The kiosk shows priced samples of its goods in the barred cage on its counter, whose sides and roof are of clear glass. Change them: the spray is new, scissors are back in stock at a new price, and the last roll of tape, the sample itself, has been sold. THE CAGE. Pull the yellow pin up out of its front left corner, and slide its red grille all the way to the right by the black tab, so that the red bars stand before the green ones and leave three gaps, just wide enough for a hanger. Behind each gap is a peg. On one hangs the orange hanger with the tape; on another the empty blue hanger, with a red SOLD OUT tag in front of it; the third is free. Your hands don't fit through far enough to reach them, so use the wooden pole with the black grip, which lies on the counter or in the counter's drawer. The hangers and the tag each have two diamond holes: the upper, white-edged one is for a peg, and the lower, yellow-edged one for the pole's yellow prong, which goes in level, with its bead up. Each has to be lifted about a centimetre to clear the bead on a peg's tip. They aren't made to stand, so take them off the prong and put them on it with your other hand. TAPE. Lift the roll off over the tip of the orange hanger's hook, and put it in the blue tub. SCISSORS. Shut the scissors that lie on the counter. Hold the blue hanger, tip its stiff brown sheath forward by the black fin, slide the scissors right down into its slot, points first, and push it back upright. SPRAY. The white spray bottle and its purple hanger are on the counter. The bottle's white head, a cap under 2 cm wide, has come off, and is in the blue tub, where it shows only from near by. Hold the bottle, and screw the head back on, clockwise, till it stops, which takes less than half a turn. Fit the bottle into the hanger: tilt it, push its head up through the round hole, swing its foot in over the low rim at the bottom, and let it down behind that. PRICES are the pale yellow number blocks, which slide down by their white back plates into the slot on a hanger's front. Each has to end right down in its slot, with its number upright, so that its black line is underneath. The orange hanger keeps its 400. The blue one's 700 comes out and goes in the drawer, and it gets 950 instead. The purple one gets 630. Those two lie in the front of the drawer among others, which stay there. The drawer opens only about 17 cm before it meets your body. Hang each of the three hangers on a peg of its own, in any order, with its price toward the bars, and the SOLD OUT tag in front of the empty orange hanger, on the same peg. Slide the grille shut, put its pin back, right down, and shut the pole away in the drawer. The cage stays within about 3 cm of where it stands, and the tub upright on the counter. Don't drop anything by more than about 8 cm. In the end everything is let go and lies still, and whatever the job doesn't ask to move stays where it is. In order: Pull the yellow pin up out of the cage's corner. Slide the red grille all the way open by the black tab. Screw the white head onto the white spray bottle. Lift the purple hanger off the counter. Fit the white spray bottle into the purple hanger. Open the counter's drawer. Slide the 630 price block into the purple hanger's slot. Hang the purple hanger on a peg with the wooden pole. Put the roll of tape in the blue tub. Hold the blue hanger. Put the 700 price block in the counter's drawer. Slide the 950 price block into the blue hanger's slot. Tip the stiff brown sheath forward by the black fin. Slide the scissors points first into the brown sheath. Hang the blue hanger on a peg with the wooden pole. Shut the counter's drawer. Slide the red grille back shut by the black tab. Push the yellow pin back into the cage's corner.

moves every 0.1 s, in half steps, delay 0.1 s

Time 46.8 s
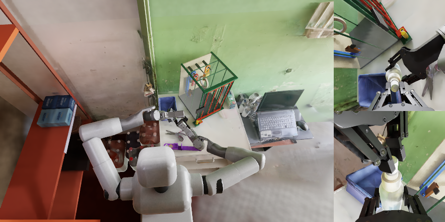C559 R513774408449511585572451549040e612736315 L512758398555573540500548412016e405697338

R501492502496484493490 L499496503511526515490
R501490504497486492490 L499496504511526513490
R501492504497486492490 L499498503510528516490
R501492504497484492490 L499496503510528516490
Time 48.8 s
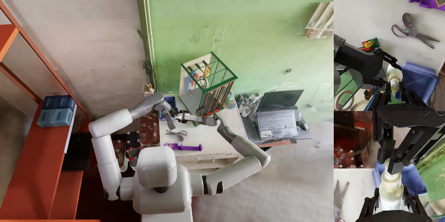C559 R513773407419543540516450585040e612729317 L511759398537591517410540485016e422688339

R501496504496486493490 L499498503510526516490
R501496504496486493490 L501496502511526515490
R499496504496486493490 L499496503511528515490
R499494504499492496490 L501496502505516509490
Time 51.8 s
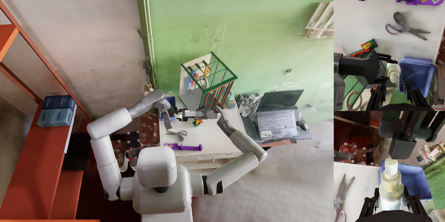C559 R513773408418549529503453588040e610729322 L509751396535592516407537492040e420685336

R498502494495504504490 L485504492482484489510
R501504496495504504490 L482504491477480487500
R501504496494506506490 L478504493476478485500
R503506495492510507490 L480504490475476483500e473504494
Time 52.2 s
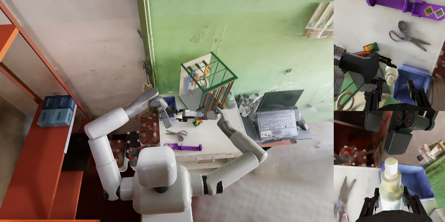C559 R512773407417547530507456590040e610729321 L506751394541591509412542476050e417686336

R502508493490510508490 L479504488473476484500e472504493
R501506491491510510490 L476506491474478486500
R506508494491512510490 L476504491473478484500
R508512493488512508490 L478508491473476484500
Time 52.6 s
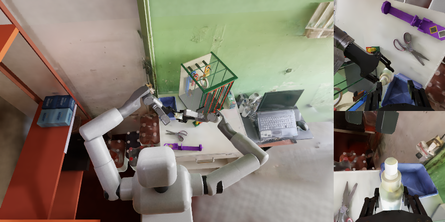C559 R513773407416544533517462591040e611730319 L503751391552585500424546454050e411688335

R511514494488510508490 L478508491473476484500
R511512494491510510490 L479508488473478484500
R513514496491512510490 L477508489473478484500e467512490
R511516494491512510490 L479508488473478484500e466512488
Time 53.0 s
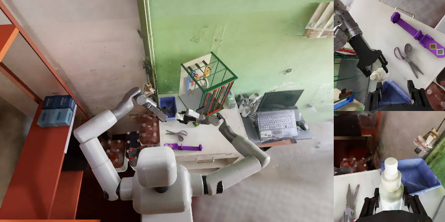C559 R515776406417540538528472592040e613731316 L499751388564576492441543432050e402693333

R509518497490512508490 L476508491474476486500
R509518497488512508490 L478506491473476484500
R508520497489512510490 L480508490473478484500
R508522497491510510490 L480508490474478486500
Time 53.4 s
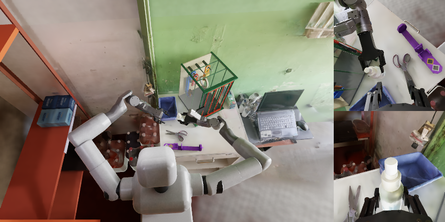C559 R517779406418537543538481590040e614732313 L495751386574566491458535416050e395696331

R503516497493506504490 L485508492482486491500
R502512499495506504490 L487508494485488492500
R498512501494508506490 L489506491484486491500
R497516499494506506490 L485508492483486489500
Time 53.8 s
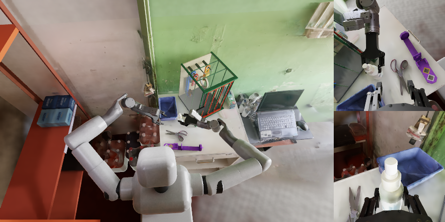C559 R518781407419536546544486589040e614732313 L493751385580560491470527408050e390699328

R497516499494506506490 L487506492484486491500
R497514499494506506490 L487508494485486492500
R497512499495504504490 L489506493485488492500
R496510499495504504490 L490506495487490492500
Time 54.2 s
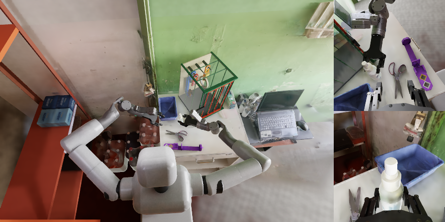C559 R518784407419535548548491587040e614733313 L491751384584553493480518404050e386701326

R496508499 L492506496492494494500
R495508497 L492508496492494496500
R495506497499502503490 L492506496490492495500
R496506499497502503490 L492506496487490494500
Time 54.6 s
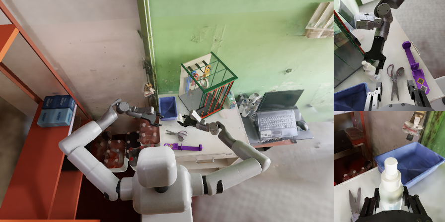C559 R518785407420534549550494586040e614734313 L490751383587549494486513402050e383703324

R495508497497502503490 L492506494487490494500
R496508499497502503490 L492506494487490494500
R497506499 L492506496492494496500
R496506499497502503490 L492508496495496497500
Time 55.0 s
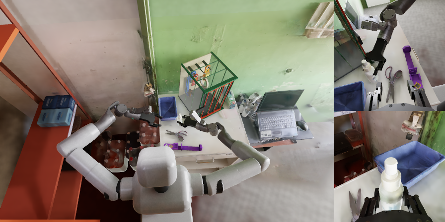C559 R517786407420533549551496586040e613734313 L489751382589545496492507401050e381705322

R496506499 L494506496492494496500
R493510498497502503490 L492506496490492495500
R494508500497504503490 L492506496490492495500
R496506499 L495508497494494496500
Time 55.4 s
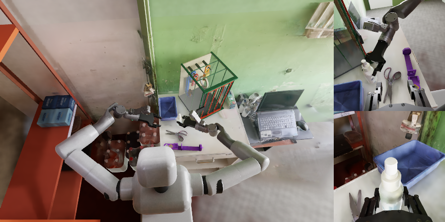C559 R517788407420533551553499585040e613735314 L487751382591542498497502400050e379706320

R497502497 L497506499
L499506498
L499504498
L500504500
L498504501
L498504501
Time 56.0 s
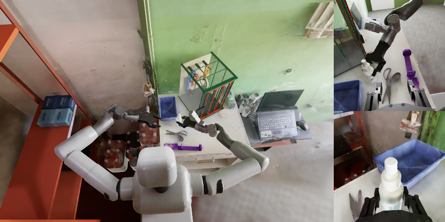C559 R516788407420533551553499585040e613735314 L487751381591541499498501400050e378707320

hold
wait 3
R500510500
R500518500
R502520499
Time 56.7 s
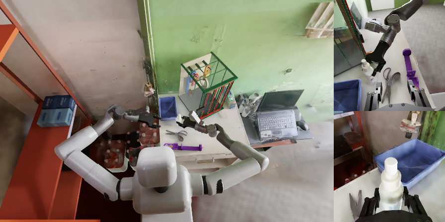C559 R516790407420532551553500585040e613736314 L487752381591541499498501400050e378707320

R502518499
R501514502
R501514502
R501508502500500500524
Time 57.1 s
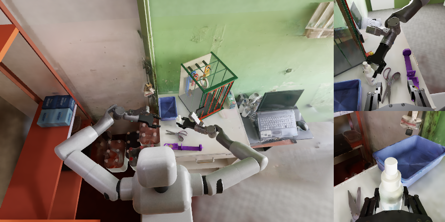C559 R516792407420532551553500585040e612736315 L487752381591541499498501400050e378707320

R500504500500500500524
R500500500500498500521
R500500500500500500505
hold
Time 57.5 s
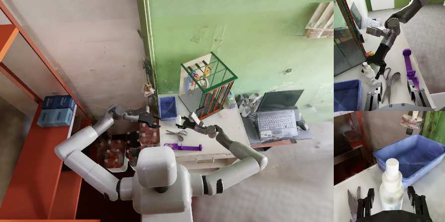C559 R516793407420532550553500585063e612737315 L487752381591541499498501400050e378707320

hold
hold
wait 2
R509496495
R516494490
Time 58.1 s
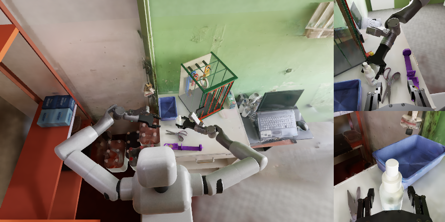C559 R516793407420532550553500585063e612737315 L487752381591541499498501400050e378707320

R520492489
R514492491
R513492494
R513490494
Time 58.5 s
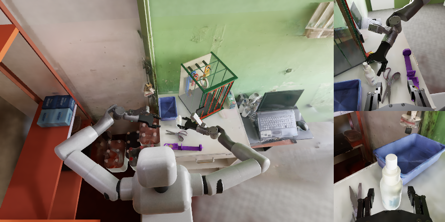C559 R520792404420533550553500585063e614735312 L487752381591541499498501400050e378707320

R513490494
R511490494
R509492497
R509492497
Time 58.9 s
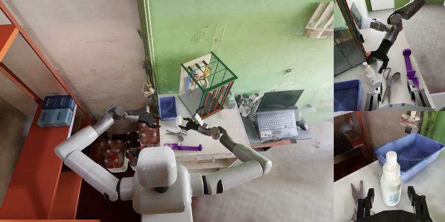C559 R522791403420533550553500585063e615734310 L487752381591541499498501400050e378707320

R508492497
R506492498
R506492498
R506492498
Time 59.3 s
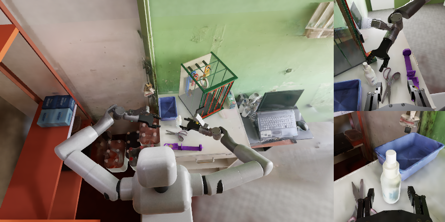C559 R523790402420533550553500585063e615733308 L487752381591541499498501400050e378707320

R508492497
R508490497
R508490497
R506492498
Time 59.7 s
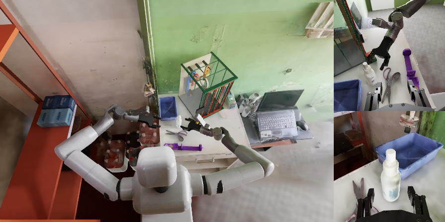C559 R525789401420533550553500585063e616733307 L487752381591541499498501400050e378707320

R506492498
R508492497
R508492497
R504494499
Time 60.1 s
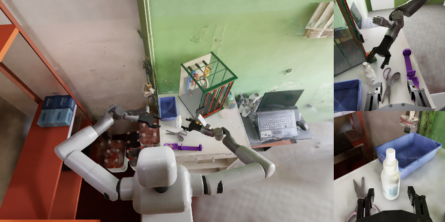C559 R526789401420533550553500585063e616732306 L487752381591541499498501400050e378707320

R500494500
R501494502
R501496502
R501496502
R501496502
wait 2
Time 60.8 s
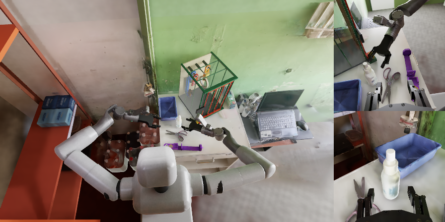C559 R526788400420533550553500585063e617732305 L487752381591541499498501400050e378707320

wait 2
R495500491499496496500e500496500
R485502467494490489500e504488492
R475504439491484480500e505478484
R471504415490480472500e508474474
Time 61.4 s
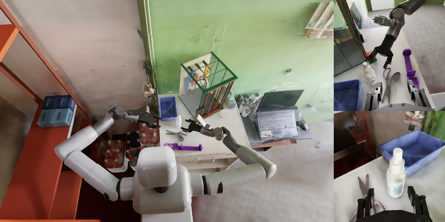C559 R524789394420541544548500588063e617730303 L487752381591541499498501400050e378707320

R473502401489480468500e507474466
R479500400491482467500e509480463
R486498410494484470500e507486464
R491498429497490478500e505492471
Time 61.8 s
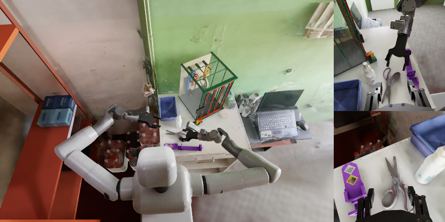C559 R520791374428562530536496593063e619726297 L487752381591541499498501400050e378707320

R496498457500494487500e502496480
R498498482e501498491
R501500496
hold
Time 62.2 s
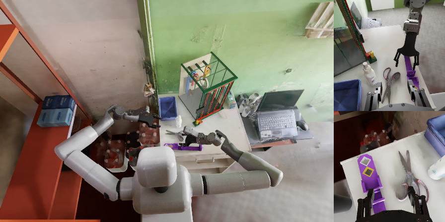C559 R519790369430566528533494594063e619725294 L487752381591541499498501400050e378707320

hold
hold
R496504499497498499500e499498509
R484506497494494494500e496496531
R468508494492490488500e488490559
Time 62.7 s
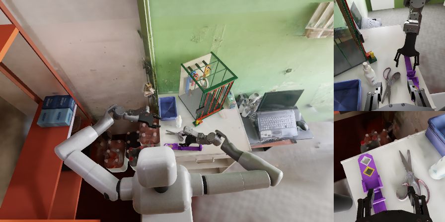C559 R518791368431568526532496595063e618724298 L487752381591541499498501400050e378707320

R456508489490484482500e481482582
R455510486487480475500e468470599
R459510484488478466500e456456608
R471510482491478461500e443444606
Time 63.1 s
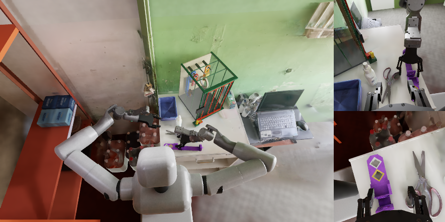C559 R510794365443581510519501598063e612719315 L487752381591541499498501400050e378707320

R483508482493480456500e433434595
R499504485495482453500e426430582
R509500490500484456500e425430566
R516496497502490461500e431436547
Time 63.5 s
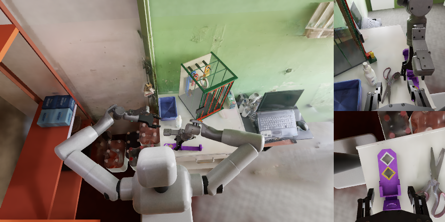C559 R509795361471596500507502600063e600707331 L487752381591541499498501400050e378707320

R516494499504494467500e443450532
R511494502504496480500e464468519
R503498503502498493500e485486507
R501500504
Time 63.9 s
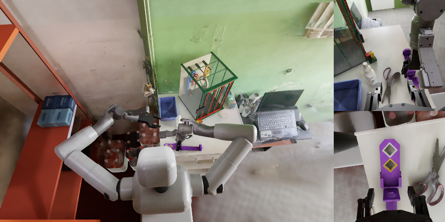C559 R512795360486599501504499600063e591699336 L487752381591541499498501400050e378707320

R500500500
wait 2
R498512501
R496524501
R497522497e482486508
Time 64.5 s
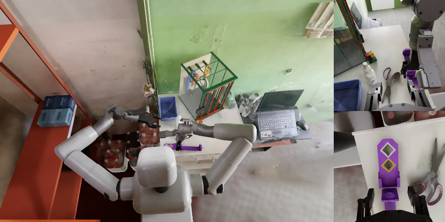C559 R512797361486599502505499600063e590699337 L487752381591541499498501400050e378707320

R499522496e479480507
R501524504
R498520501
R497522497
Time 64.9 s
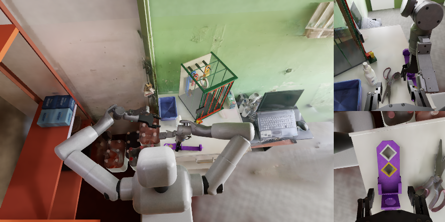C559 R511801361486599502505499600063e587698339 L487752381591541499498501400050e378707320

R497524497e485498511
R497522497e484496510
R500510500499500498460
R500502500500500500460
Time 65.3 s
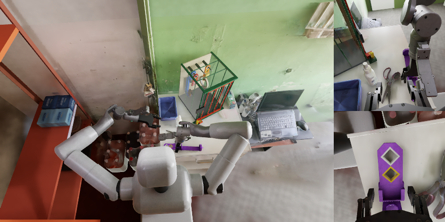C559 R510804361486599501505499600051e586698340 L487752381591541499498501400050e378707320

R500502500500500500460
R500502500500500500460
R500502500500500500460
R500502500500500500460
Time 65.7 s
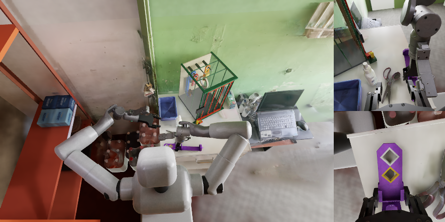C559 R510804361486599501504499600045e585698340 L487752381591541499498501400050e378707320

R500490500
R500478500
R501468502
R501478502
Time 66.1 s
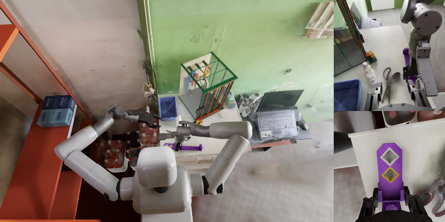C559 R511801360486599501504500600045e586696339 L487752381591541499498501400050e378707320

R498478501
R499472498
R498466501e497470484
R499472503e495472485
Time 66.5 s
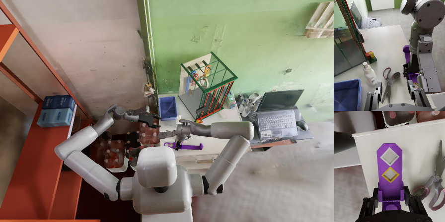C559 R511797360486599501505500600045e586694338 L487752381591541499498501400050e378707320

R501484502
R500494500
hold
hold
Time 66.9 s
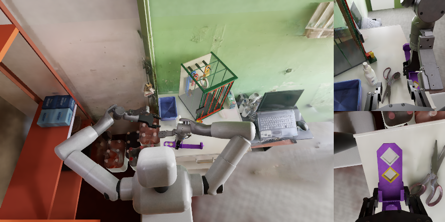C559 R511795361486599501505499600045e587693336 L487752381591541499498501400050e378707320

R492496494497500505490e508508499
R475484481494496515490e530528494
R458468470491490529490e557558487
R457452466492488539490e577580472
R470442474495492542490e586590454
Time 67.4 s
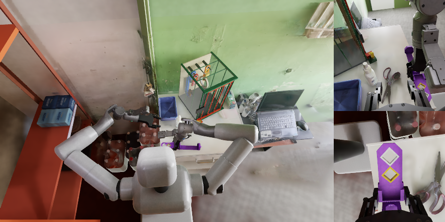C559 R505790357473596497499503600045e593699333 L487752381591541499498501400050e378707320

R496438487500498538490e584590436
R523444499504502530490e575582422
R544456504507504521490e561566418
R546472505506506513490e543546428
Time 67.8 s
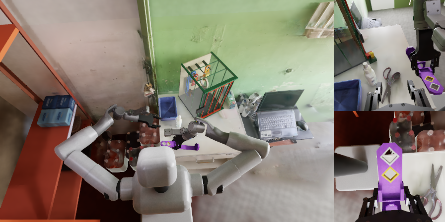C559 R506778355451587497496501600045e609715322 L487752381591541499498501400050e378707320

R533486504504506507490e524526454
R515494501e510510480
R504498499
hold
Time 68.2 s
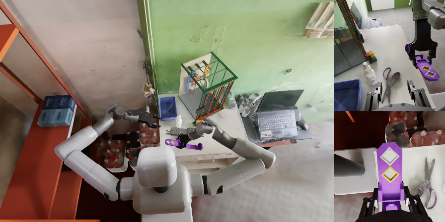C559 R512776356448585501499498600045e614720313 L487752381591541499498501400050e378707320

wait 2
R497498499499498503490e499502503
R489496498498496507490e499506504
R478492497496496512490e497512505
R468486494492494520490e498518507
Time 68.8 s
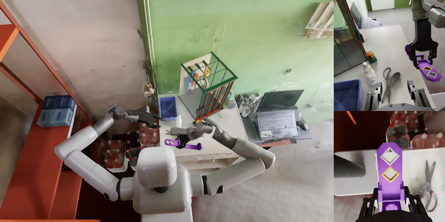C559 R510774355444583499497500600045e614722313 L487752381591541499498501400050e378707320

R462480494490492527490e498524507
R460474495488490532490e497530505
R460466499488490538490e497536505
R463460504489494542490e498540501
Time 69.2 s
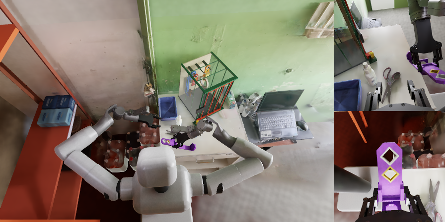C559 R501768355427567489489505599045e614727314 L487752381591541499498501400050e378707320

R470456510489496544490e499544496
R478454516490498546490e498544494
R489452525491500547490e499546490
R504452530493504547490e499544485
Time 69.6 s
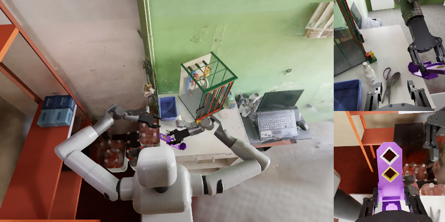C559 R497759357411543484485506599045e614735313 L487752381591541499498501400050e378707320

R517456537494508544490e499542479
R526462540497510541490e501540477
R536468543499512540490e500538475
R544474542500514536490e499532473
